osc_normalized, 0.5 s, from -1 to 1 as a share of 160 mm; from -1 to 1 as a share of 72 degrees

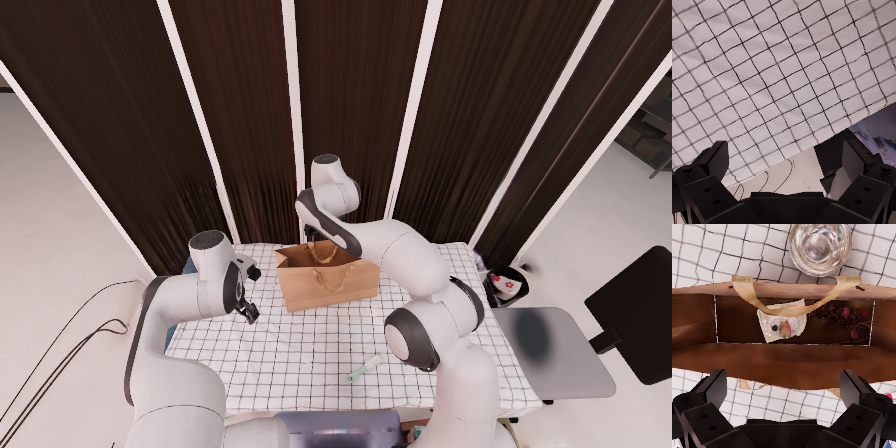R 610 63 363, -1 0 -100, 23 -97 0, 85. L 322 305 343, 0 0 -100, -46 -89 0, 84. Camera -77 41 1129, 70 -1 -71, 1 -100 3

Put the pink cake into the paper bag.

done
